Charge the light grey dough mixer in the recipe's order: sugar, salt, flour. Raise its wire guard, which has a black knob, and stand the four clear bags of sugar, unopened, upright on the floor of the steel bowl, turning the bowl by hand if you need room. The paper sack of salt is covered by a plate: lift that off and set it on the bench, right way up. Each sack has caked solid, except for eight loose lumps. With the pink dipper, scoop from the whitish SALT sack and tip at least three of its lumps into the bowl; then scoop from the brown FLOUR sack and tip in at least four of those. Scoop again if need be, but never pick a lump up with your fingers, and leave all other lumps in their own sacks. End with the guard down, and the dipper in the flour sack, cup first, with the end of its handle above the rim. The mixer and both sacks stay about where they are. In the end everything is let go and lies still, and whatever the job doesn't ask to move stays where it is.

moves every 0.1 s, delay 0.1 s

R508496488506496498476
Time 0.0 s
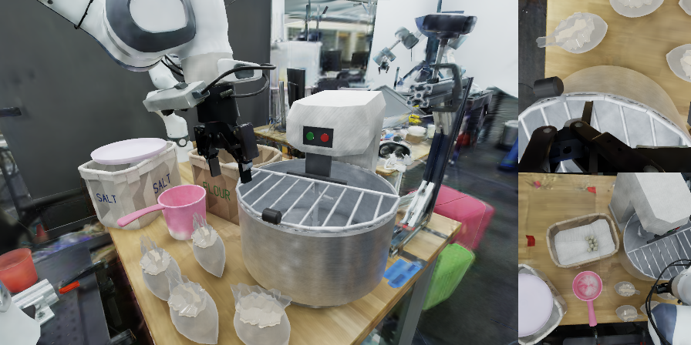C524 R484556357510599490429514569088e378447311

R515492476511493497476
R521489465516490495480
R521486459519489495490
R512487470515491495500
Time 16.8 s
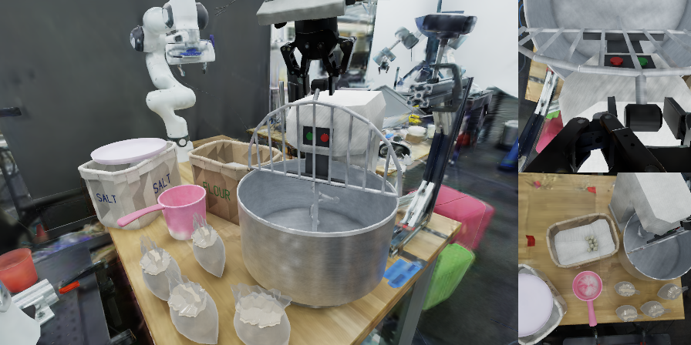C524 R531519385516596525414500551054e406453330

R502502503
R502502503
R502502503
R502502503
R502502503
R503501503
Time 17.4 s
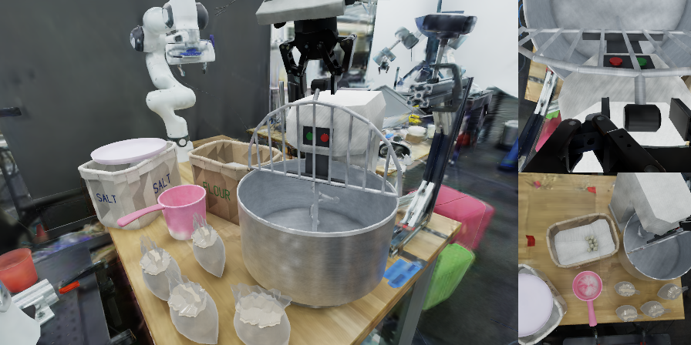C524 R530520385515596525414500551060e406453330

R503501502
R503500502
R501487497
R498474493
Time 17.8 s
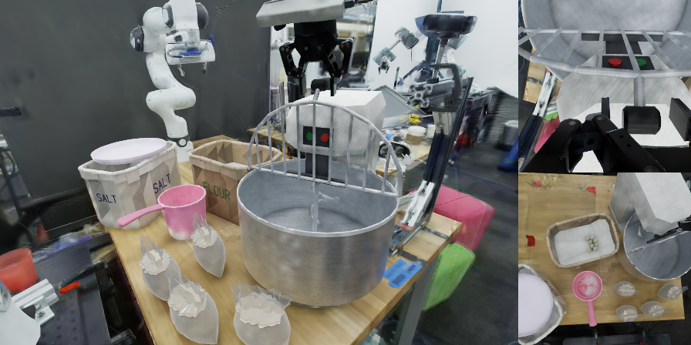C524 R530520386515596525414500551060e406453330

R490471481
R480472469
R473476461
R463492464501496502488
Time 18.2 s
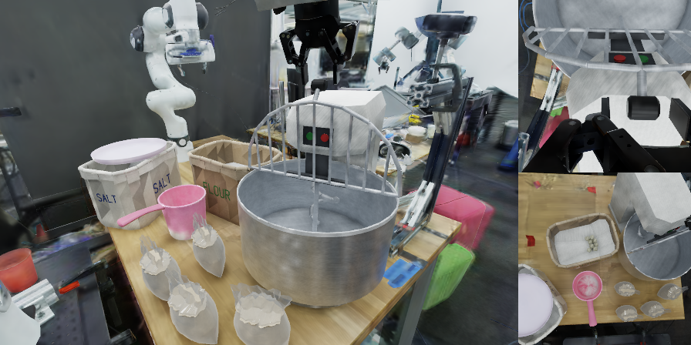C524 R530514382517595525414502552060e404452327

R454507469502491502488
R449519474502487502492
R449527480503484501500
R450530484503483500500
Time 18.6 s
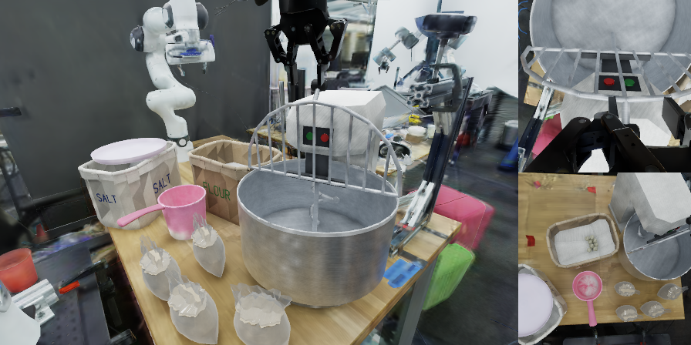C524 R521514374513596527412499547048e398449320

R451532488504482499500
R461523492504486498500
R461523494504486498500
R460523495504485498500
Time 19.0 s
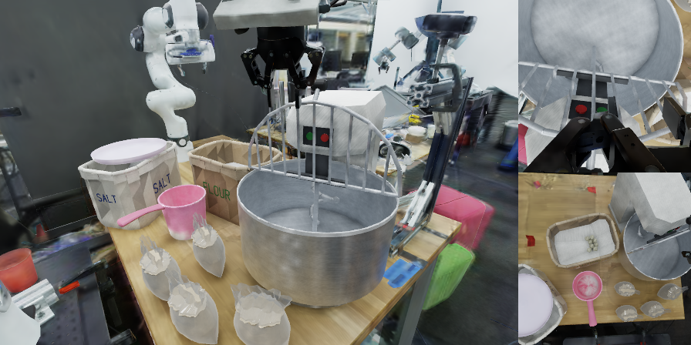C524 R510523370508595529406497535048e391448313

R456526495505483498500
R464520497505486498500
R463520497505486498500
R461522497506485498500
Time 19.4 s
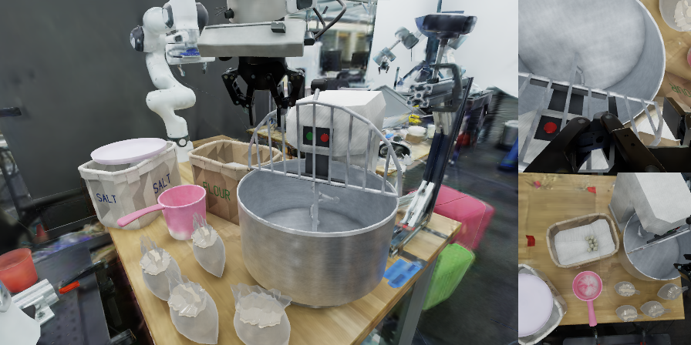C524 R501531368504595531403496523048e387448309

R457526497506483498500
R465520498506487498500
R464520498507486498500
R462521498507485498500
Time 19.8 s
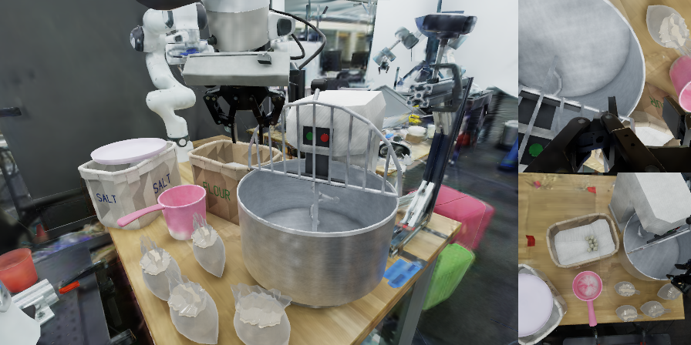C524 R492539367500594533401496511048e383448304

R458524497507484499500
R465518499507487499500
R465519499507487499500
R463520499508486498500
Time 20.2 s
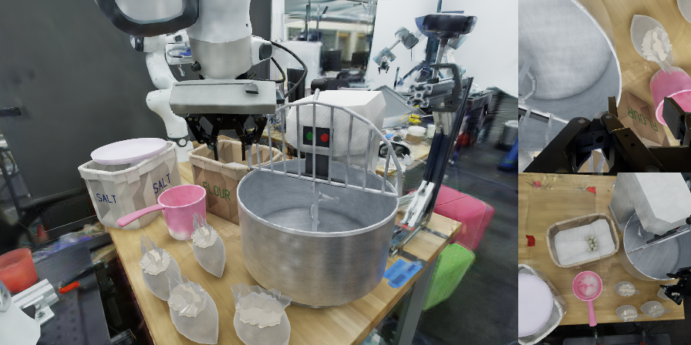C524 R483546365494594534400495498048e380449300

R459525498508484498500
R467518500507488498500
R465519500508487499500
R464520500508486499500
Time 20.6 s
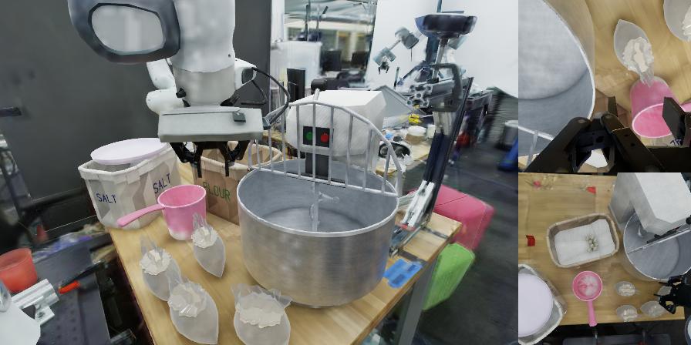C524 R474554363490593536401495485048e377450297

R460524499508484499500
R468518500507488498500
R467519500507488498500
R465520500507486498500
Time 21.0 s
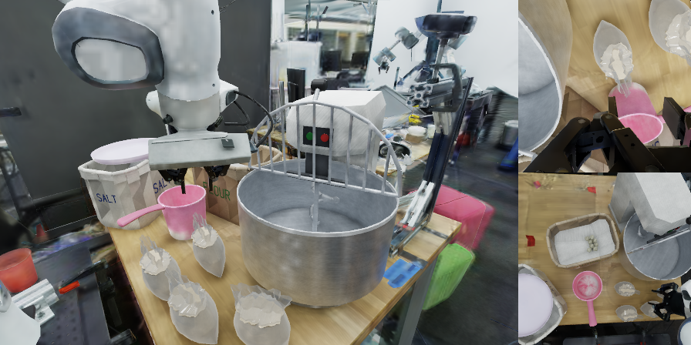C524 R465561362484592536404494473048e376450294

R461524498508484498500
R469518499507488498500
R468519498507487498500
R466521498507486498500
